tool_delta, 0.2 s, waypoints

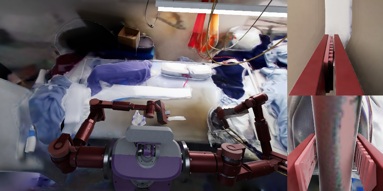R 593 1036 411, 0 100 10, 99 -1 14, 32. L 210 1157 461, 48 88 3, 8 -1 -100, 0. Camera 1179, 2 87 49, 100 -3 0

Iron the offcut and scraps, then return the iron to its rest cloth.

R554359528508497503468 L500500499500499499500
